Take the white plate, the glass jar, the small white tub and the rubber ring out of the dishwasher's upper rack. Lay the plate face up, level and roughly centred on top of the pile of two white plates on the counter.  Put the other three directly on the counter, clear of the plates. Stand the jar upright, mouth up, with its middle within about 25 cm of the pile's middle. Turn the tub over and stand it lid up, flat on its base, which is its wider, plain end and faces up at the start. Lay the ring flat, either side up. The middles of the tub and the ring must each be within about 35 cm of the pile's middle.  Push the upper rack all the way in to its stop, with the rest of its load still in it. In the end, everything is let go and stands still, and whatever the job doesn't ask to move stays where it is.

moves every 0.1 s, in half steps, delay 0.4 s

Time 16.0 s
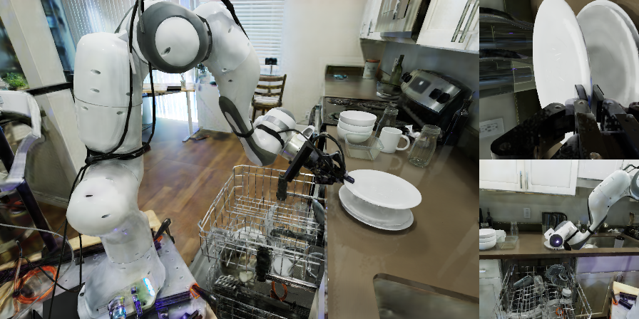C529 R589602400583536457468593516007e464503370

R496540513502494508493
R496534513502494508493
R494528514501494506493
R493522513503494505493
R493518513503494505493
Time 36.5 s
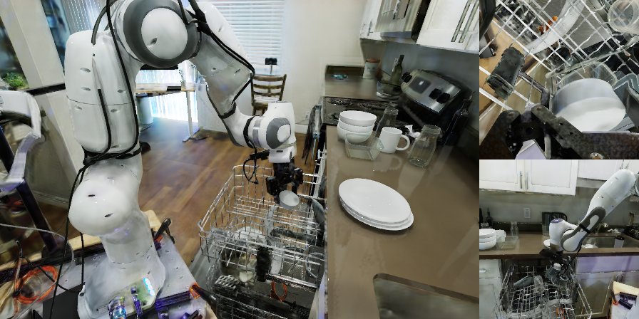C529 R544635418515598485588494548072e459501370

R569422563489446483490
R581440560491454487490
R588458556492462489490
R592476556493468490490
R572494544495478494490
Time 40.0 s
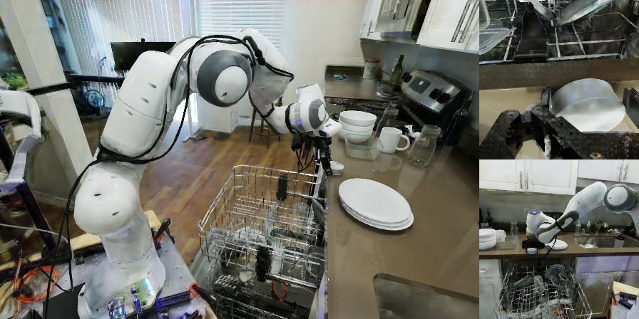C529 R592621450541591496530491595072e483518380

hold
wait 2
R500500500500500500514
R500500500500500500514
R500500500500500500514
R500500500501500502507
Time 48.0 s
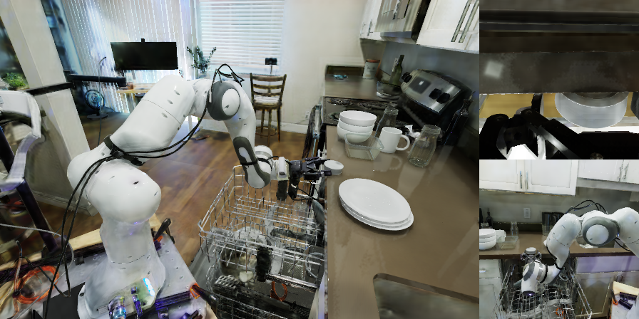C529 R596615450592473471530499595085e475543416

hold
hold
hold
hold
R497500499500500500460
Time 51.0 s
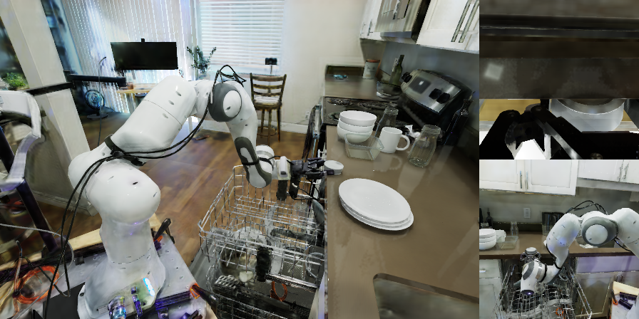C529 R597616450592474471530501595072e476543415

R486460507386532537490
R494480505373536541490
R499486507366538545490
R501484511363540544490
R500482513363540544490
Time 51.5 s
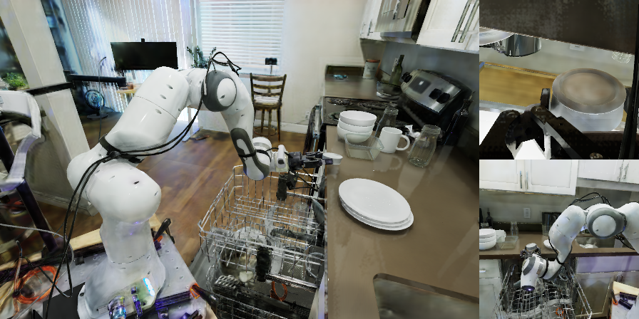C529 R593606450592474471535525590072e472536413

R501482515361540545490
R501484515361540545490
R501486515361540545490
R501486515361540545490
R501488515361540545490
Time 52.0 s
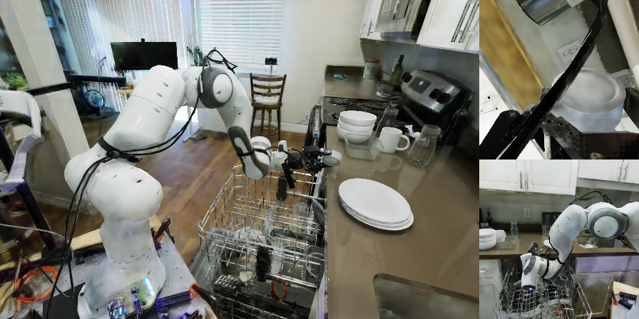C529 R593606449592474471534590527072e470535414

R502488517363538544490
R502488517363538544490
R502488517363538544490
R502490517362538542490
R531496507408524544490
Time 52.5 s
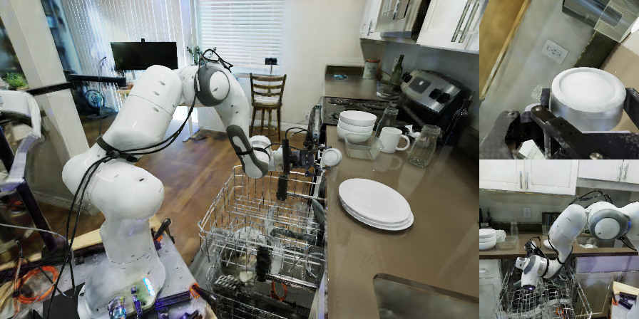C529 R593605449592475471502578438072e468535416

R560502498453512545490
R562498497486506534490
R577490492502504535490
R585488490511502539490
R571488497512502532490
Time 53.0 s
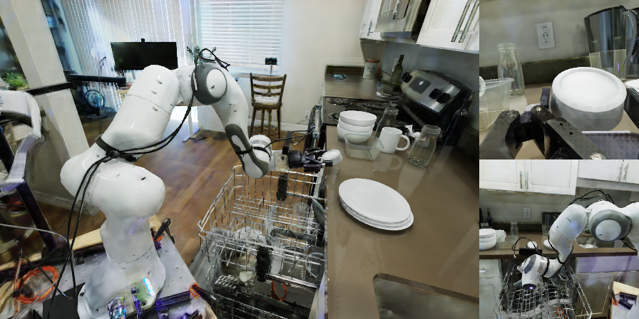C529 R594606448593478471472507404072e467534416

R576486494515500533490
R580492494517500536490
R567494503514500531490
R577492501515500533490
R580494501516500535490
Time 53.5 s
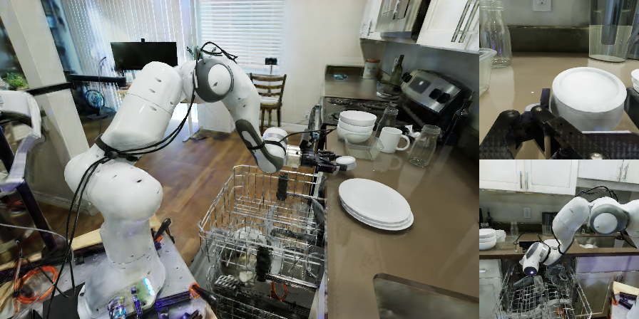C529 R606609443595500469469498405072e472530410

R571492506513498529490
R569498507513498525490
R560506512510498520490
R554514517508498516490
R551516521506498512490
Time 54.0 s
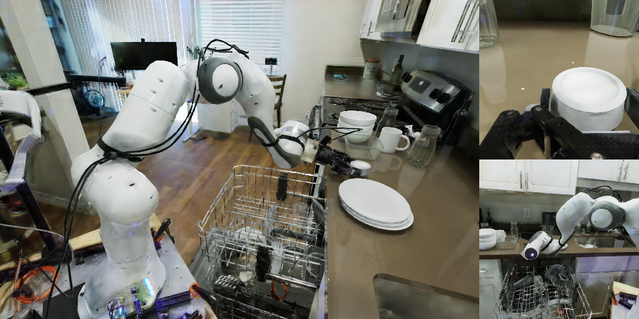C529 R617611438592523469468498405072e478529403

R544512524506498508490
R538510525505498504490
R532510526
R529510525
R528510524
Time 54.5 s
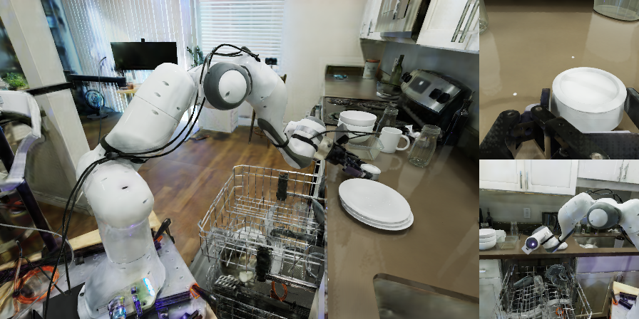C529 R624614434588536470468498405072e483531398

R527510522
R529510521
R527506522506498499490
R524504521506498499490
R523504522506498499490
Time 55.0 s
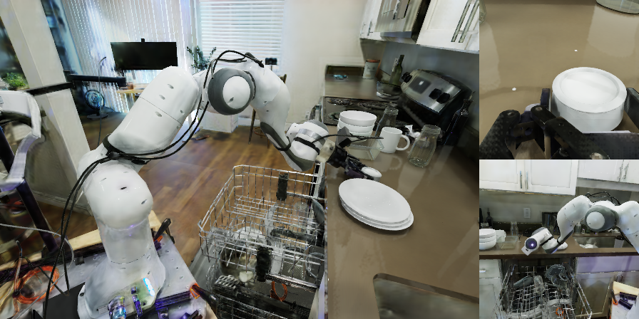C529 R626618435588538470468497405072e486533399

R523504522504498500490
R520504521
R520504521
R519502519
R515502515
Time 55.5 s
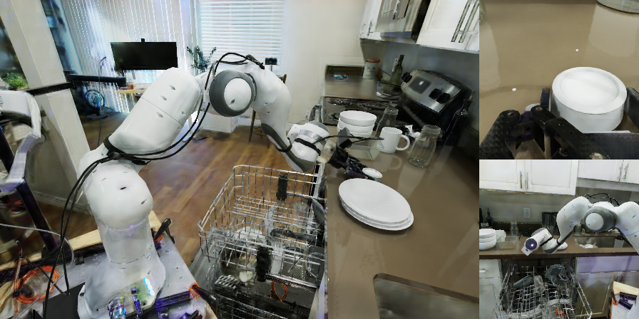C529 R627618435588537470468498405072e486535399

R508500511
R504498507
R500498504
hold
R497496499
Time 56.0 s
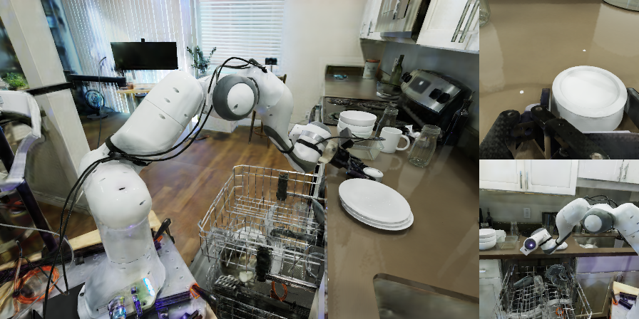C529 R629619437588538471469499405072e488537399

R496498497
R496496497
R496496497
R496498497
R496498497
R496498497
R496498497
R496498497500500500514
R496498497500500500513
R496498497500500500513
R496496497500500500507
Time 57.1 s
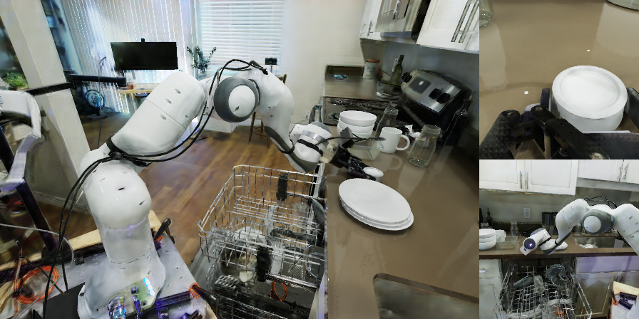C529 R630619438588538471469500405072e489538399

R499494498
R499492498
R499492498
R499494498
R497496499
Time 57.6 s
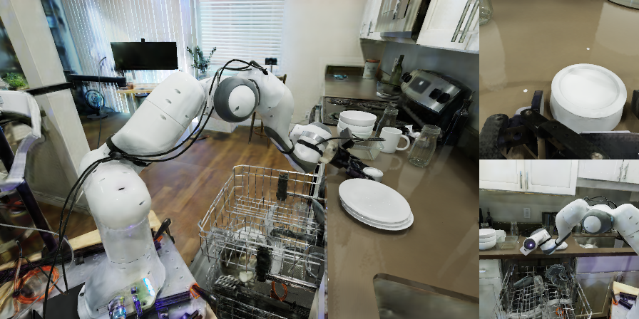C529 R630619438588538471469499405085e489538399

hold
hold
hold
hold
hold
hold
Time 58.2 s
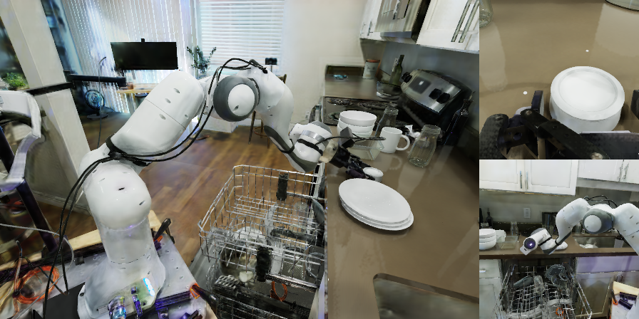C529 R629619437588538471469500405085e488537399

R472478510
R440456520
R418442525502500499460
R406434522501502497460
R412442508501504497460
R408460496502506499460
R403476487503508501461
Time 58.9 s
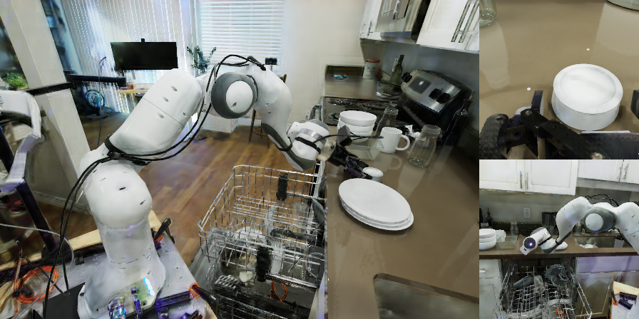C529 R626617440588539473471500404084e486534399

R399484483505508502471
R423488482504508500479
R423486482504508500489
R418484482505510502500
R408486483505510502500
